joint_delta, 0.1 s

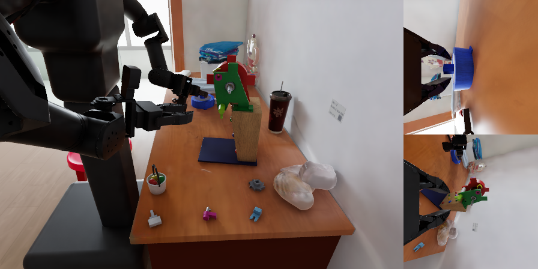R joints 144 -101 -71 -130 -27 -31 -43, 284 -143 250, 82 53 -21, 54 -84 0, 48. L joints 144 120 78 -93 -93 58 -78, 358 485 62, 50 72 -48, -82 58 1, 51. Camera 307 -780 552, 3 86 -51, 100 -4 -1

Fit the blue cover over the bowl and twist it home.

R500500500500500500500501 L500500500500500500500497
